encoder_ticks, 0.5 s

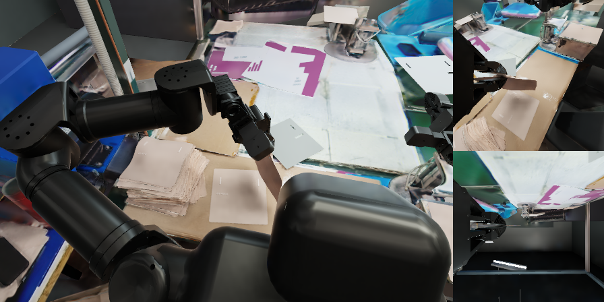R joints -130 -70 144 -107 -15 22 -23, 657 -372 302, 99 13 -2, 2 0 100, 2. L joints 60 116 77 -130 15 7 -61, 398 89 257, 25 -43 -87, -46 73 -50, 9. Camera -64 100 802, 61 13 -78, 21 -98 0
573,1255,3682,835,1872,2297,1790,2,2733,3367,2927,565,2215,2129,1353,9

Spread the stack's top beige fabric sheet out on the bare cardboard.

568,1253,3682,834,1877,2295,1787,0,2765,3472,2943,588,2222,2133,1425,0
